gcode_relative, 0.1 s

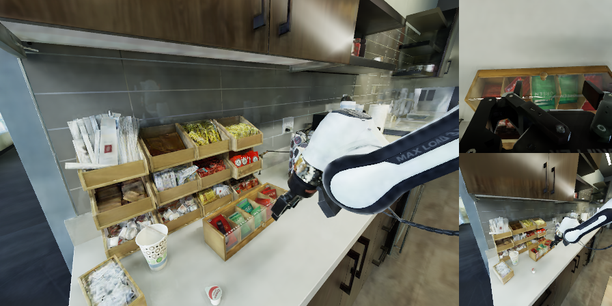R 552 67 133, 40 5 -91, -11 99 0, 88. Camera 242 452 493, 80 -50 -32, -54 -84 -4

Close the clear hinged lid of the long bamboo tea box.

M2
